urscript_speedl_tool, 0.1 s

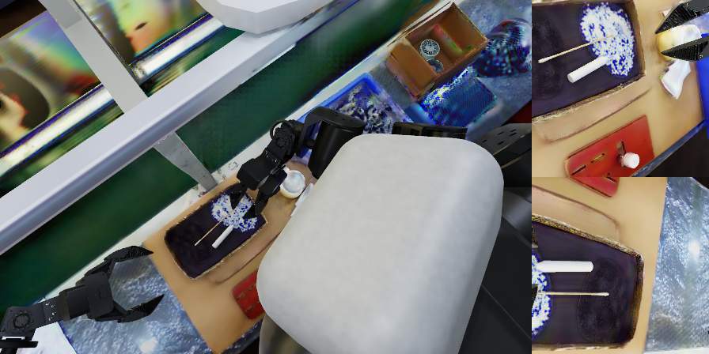R -65 727 72, -47 71 -53, -75 0 66, 29. L -243 693 -74, 70 67 25, 33 0 -94, 92. Camera 852, 0 98 22, 100 0 0

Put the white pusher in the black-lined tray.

speedl(in_tool([0.000, 0.007, -0.012, 0.00, 0.00, 0.00]), a=5) # right
rq_move(172) # right
speedl(in_tool([0.000, 0.000, 0.000, 0.00, 0.00, 0.00]), a=5) # left
rq_move(1) # left
